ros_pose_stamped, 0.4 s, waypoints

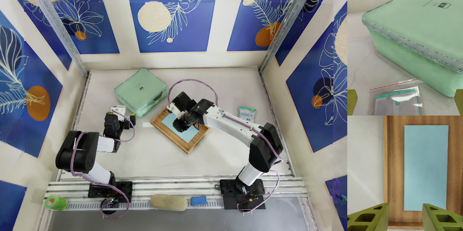R 271 -26 153, 26 29 -92, 73 -68 0, 30. L 378 277 79, 91 -4 -41, -8 -99 -9, 93. Camera -152 -2 965, 50 1 -86, -2 -100 -2
right_pose: {position: {x: 0.2714, y: -0.0262, z: 0.1528}, orientation: {x: -0.898, y: -0.393, z: -0.183, w: 0.082}}
right_gripper: {position: 0.0299}
left_pose: {position: {x: 0.3784, y: 0.2774, z: 0.0790}, orientation: {x: -0.839, y: 0.057, z: -0.541, w: 0.016}}
left_gripper: {position: 0.0929}

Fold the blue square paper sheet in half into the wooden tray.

right_pose: {position: {x: 0.2713, y: -0.0263, z: 0.1502}, orientation: {x: -0.898, y: -0.393, z: -0.180, w: 0.081}}
right_gripper: {position: 0.0301}
left_pose: {position: {x: 0.3785, y: 0.2774, z: 0.0792}, orientation: {x: -0.839, y: 0.057, z: -0.541, w: 0.016}}
left_gripper: {position: 0.0930}
